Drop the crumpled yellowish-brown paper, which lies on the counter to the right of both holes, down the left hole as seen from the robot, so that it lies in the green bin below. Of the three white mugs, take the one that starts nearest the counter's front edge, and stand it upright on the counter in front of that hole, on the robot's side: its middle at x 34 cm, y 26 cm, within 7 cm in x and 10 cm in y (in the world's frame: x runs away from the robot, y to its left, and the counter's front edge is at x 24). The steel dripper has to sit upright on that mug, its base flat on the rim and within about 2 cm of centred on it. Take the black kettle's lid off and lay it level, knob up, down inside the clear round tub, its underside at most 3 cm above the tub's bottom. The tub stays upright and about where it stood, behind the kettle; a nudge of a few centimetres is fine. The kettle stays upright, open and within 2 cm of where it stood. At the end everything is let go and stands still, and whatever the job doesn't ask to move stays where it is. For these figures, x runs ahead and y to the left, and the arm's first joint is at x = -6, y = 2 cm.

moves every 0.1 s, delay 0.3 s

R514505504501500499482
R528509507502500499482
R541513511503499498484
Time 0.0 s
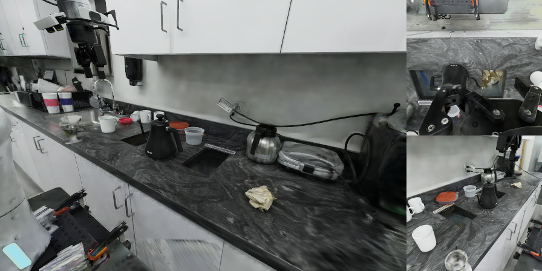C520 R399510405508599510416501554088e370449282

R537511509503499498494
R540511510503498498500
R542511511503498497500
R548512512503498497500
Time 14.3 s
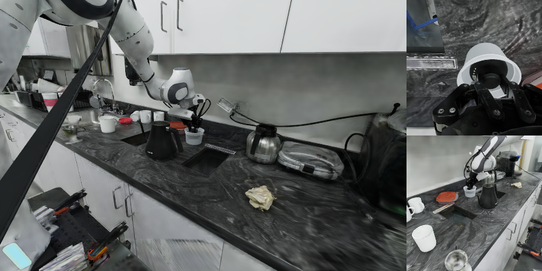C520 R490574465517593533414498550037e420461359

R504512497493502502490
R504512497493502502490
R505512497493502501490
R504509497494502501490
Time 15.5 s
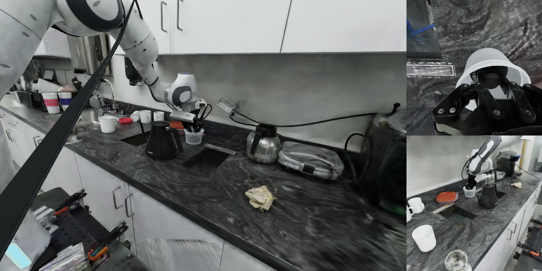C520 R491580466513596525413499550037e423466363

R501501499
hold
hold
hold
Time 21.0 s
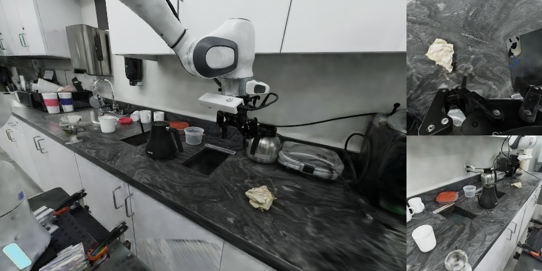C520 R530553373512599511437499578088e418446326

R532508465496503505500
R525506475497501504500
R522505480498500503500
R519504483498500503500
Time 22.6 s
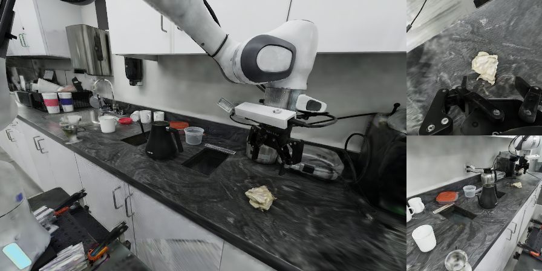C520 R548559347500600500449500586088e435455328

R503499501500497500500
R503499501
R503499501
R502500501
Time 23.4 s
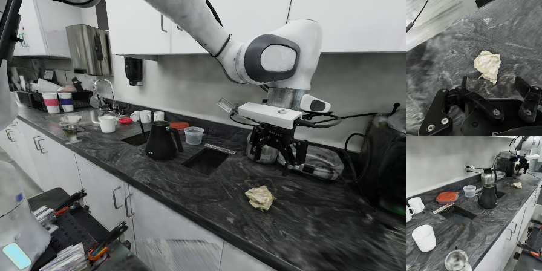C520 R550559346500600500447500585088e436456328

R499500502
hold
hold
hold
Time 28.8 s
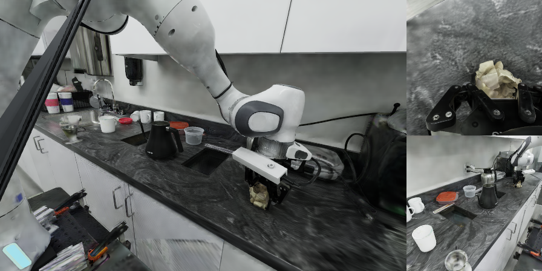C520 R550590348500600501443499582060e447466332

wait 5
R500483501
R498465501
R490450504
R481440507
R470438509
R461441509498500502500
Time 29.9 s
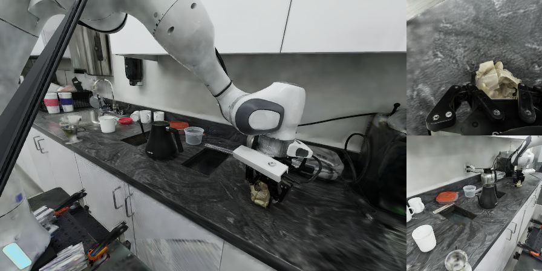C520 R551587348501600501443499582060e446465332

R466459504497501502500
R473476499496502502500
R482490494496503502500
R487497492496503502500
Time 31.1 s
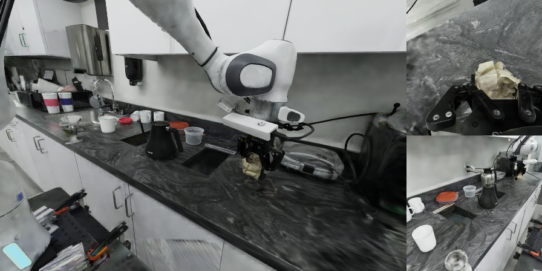C520 R541566352500600500443500582060e433454329

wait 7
R489495507500497500500
R477489513500495500500
R466482519500492500500
R469482516501493499500
R465479515501493499500
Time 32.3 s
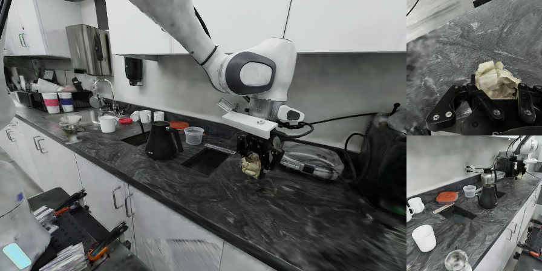C520 R540566352499600500442500582060e432453329

R462478514501493499500
R457477516501492500500
R465482512501494500500
R464481513501493500500
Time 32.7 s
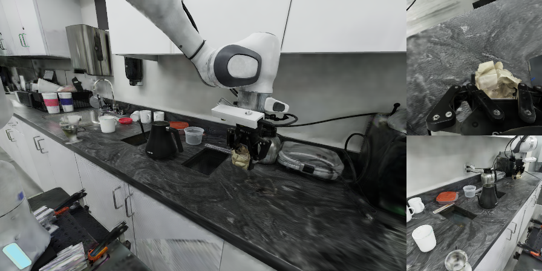C520 R532562358499600500437500577060e426450328

R463480513501493499500
R459478516500491499500
R467482513500493499500
R465480514501493499500
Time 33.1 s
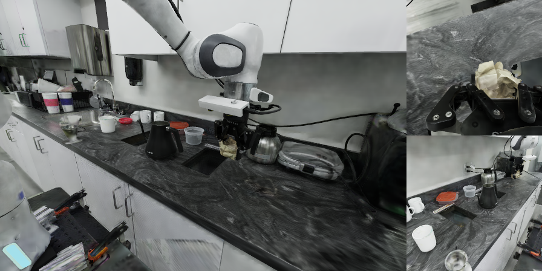C520 R523557363499600500432499573060e418446326

R464480514501493500500
R460478516500492500500
R468482512500494499500
R467482513500493499500
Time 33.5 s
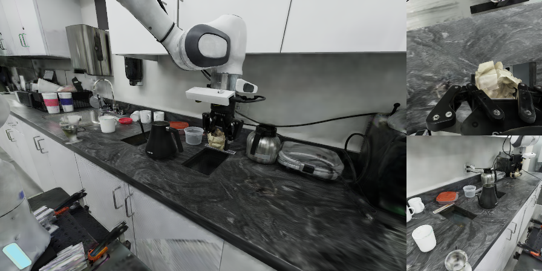C520 R513552368499600500426499568060e411443323

R464481514501493499500
R460480516501492499500
R468483513501494499500
R467483513500493499500
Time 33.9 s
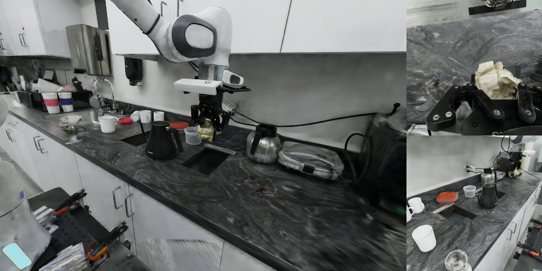C520 R503547373499600500421499561060e403441320

R465484515500493499500
R460484518500492499500
R469487514500494499500
R467487515500494499500
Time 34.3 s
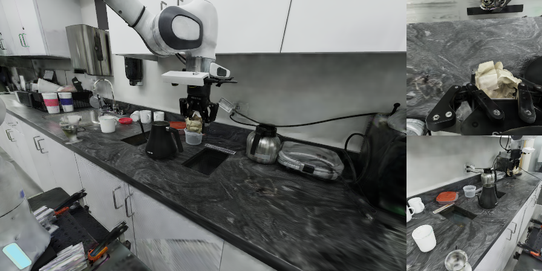C520 R494543377499600500417499556060e397441317

R465488516501494499500
R460488520501493499500
R468490516501495499500
R466491518501495500500
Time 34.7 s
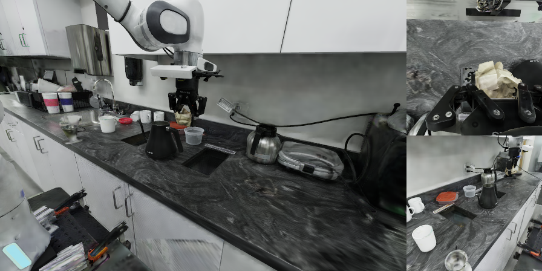C520 R485539382499600500413499550060e392440314

R464492519501494500500
R459492523501493500500
R467494519502495500500
R465494520502495501500
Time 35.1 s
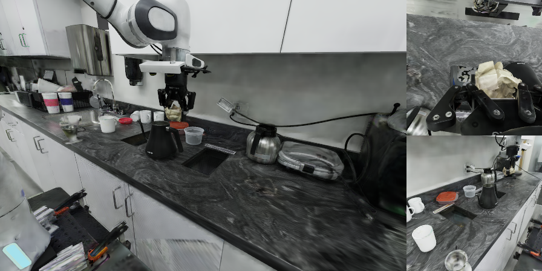C520 R475537388500600499410500543060e388440311

R463496521502495501500
R458496526502494502500
R465497521503496502500
R464497522503495502500
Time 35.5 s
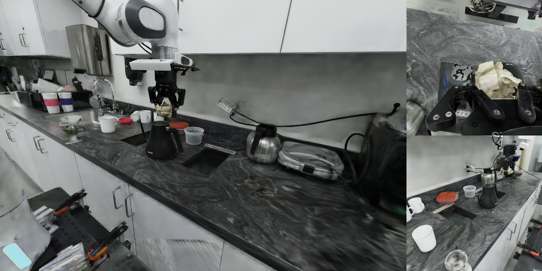C520 R466536393501600498407502537060e385440310

R463497523503495502500
R458497526502494502500
R465497522502496501500
R464497522502495501500
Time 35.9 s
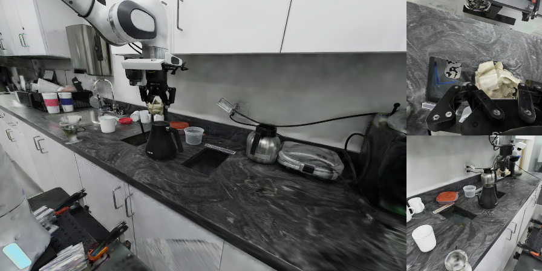C520 R456536399501600498405501530060e383441309

R462497523502495502500
R457497526502494502500
R466497521502496502500
R465497523502495502500
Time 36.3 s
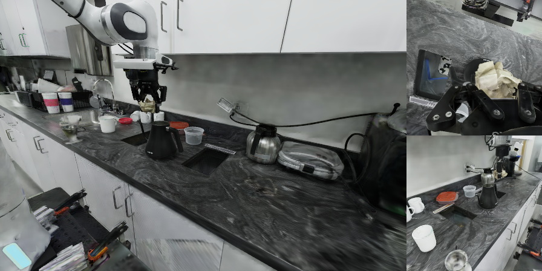C520 R447536405502600498403502524060e382441309

R463496525502495502500
R458496529502494503500
R466496525503496503500
R466496528502495503500
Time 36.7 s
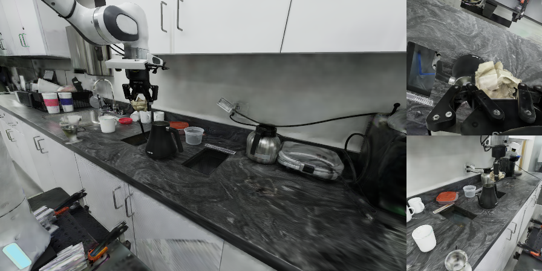C520 R437536411502600498402502517060e381441309

R465496530502495503500
R460496535502494503500
R467497530502495503500
R466499532502495503500
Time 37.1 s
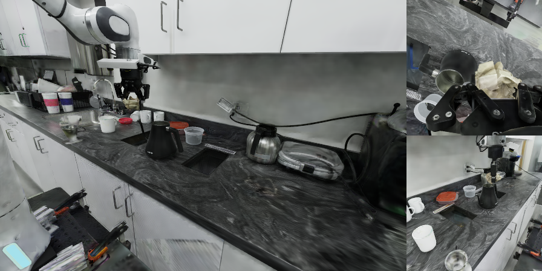C520 R426536416502600499401502510060e381441309

R465501535502494503500
R461503540502493503500
R469503535502495504500
R471508539502494504500
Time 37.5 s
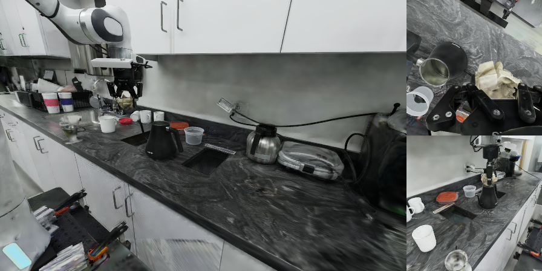C520 R418536421503600499400503504060e381441311

R474512543502494503500
R472516548502492503500
R479513541502494502500
R486519542502494502500
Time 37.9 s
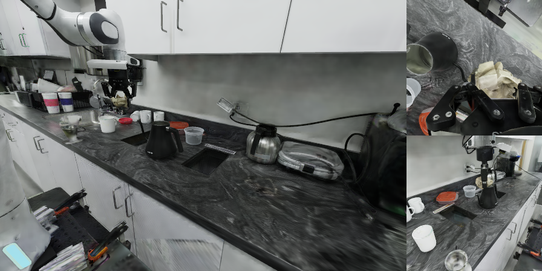C520 R409537428502600498400502497060e383441315

R493524544502495501500
R496529548502494501500
R496523540502495501500
R498527540502495502500
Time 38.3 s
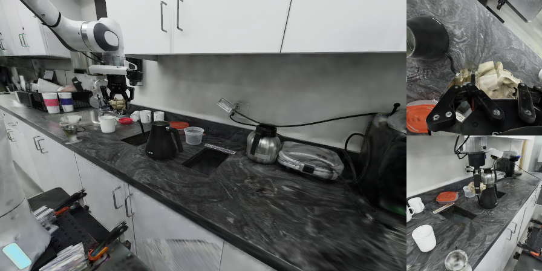C520 R403542436501600499401501490060e387441324

R500529541502495502500
R502534543502494501500
R500527537502495501500
R501531535502496502500
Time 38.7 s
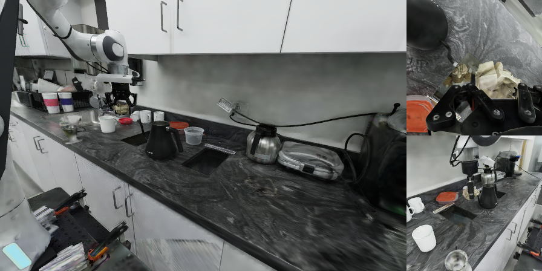C520 R403550444501600498401500484060e392443333

R502534533502497502500
R504537532503497501500
R503531528503498501500
R503529525502499501500
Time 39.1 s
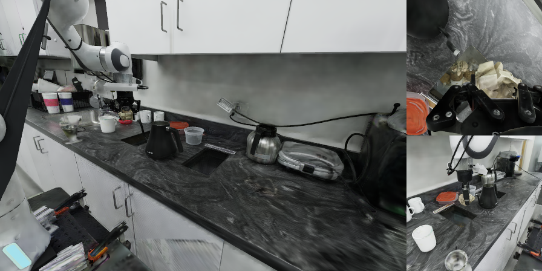C520 R404559451501600498402500480060e397446342

R503525522
R504522521
R503519519503500501500
R503516518503500501500
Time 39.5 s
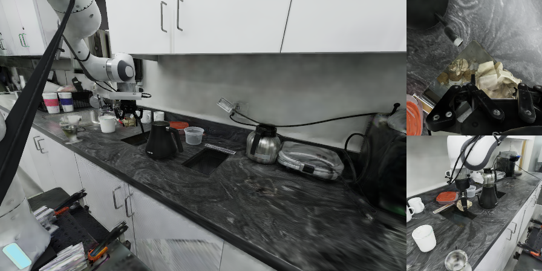C520 R405569455500600498403500477060e400449350

R502513517503500501500
R502511516503500501500
R502510516503500501500
R502510515503500500500
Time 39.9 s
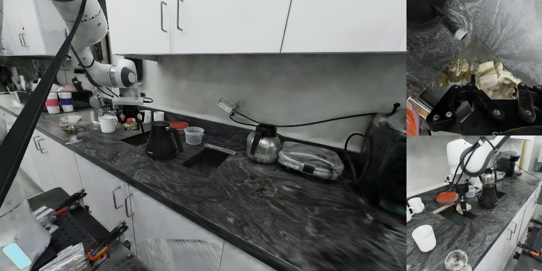C520 R406575456500600497403499476060e403452353

R502510515503500500500
R502507514
R501505514503501501500
R501502514503501501500
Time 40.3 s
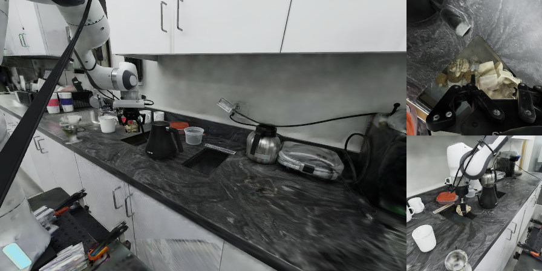C520 R406578457500600498403499475060e404453355

R501501514503501500500
R501500513503501500500
R500500513
R500501510
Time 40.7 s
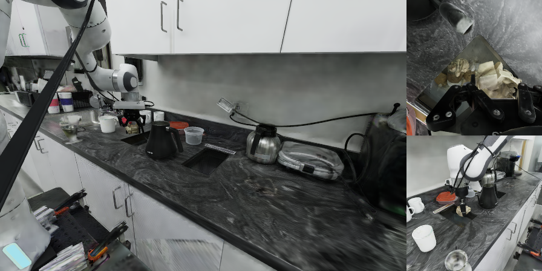C520 R406579457500600498403499475060e404454356

R500501507
R500501504
hold
hold
